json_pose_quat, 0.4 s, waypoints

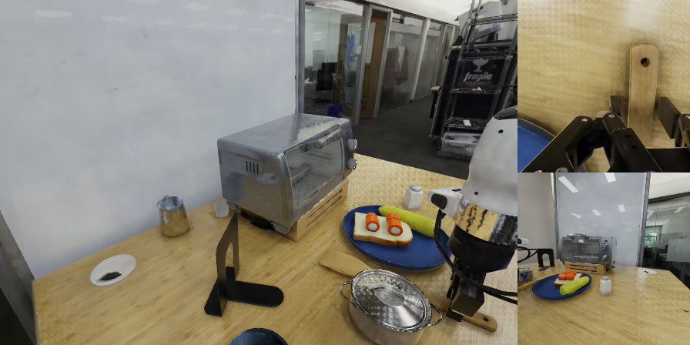R 292 69 16, 0 -2 -100, -18 98 -2, 43. Camera 307 530 422, 66 -63 -41, -70 -71 -3
{"arm": {"position": [0.292, 0.069, 0.016], "rotation": [0.003, 0.091, -0.996, 0.010], "gripper": 0.043}}

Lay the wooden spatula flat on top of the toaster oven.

{"arm": {"position": [0.295, 0.072, 0.015], "rotation": [0.001, 0.084, -0.996, 0.002]}}
